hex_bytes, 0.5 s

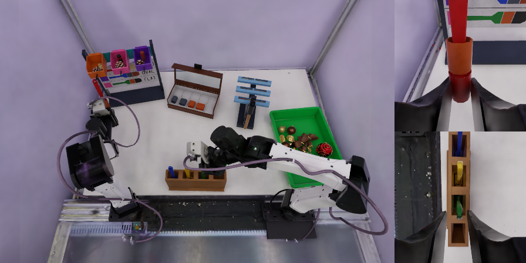R 4 774 277, -72 69 0, 0 -1 100, 28. L -417 834 570, -18 10 98, 98 -1 18, 25. Camera 973, -2 88 48, 100 3 0

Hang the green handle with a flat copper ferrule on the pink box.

7FE8018A77FA7FE800AA37FC7FB7FA800800800FFF
